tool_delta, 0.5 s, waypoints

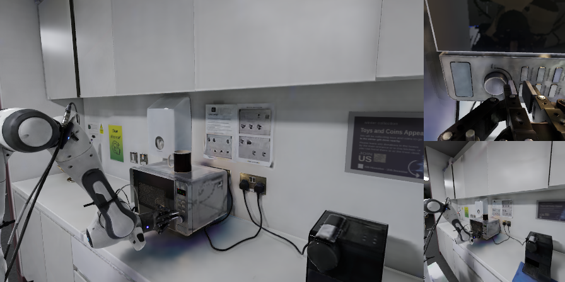R -158 462 998, 77 4 63, 3 -100 2, 14. Camera 579, 0 14 99, 100 0 0

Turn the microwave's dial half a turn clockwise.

R494474493503499500540
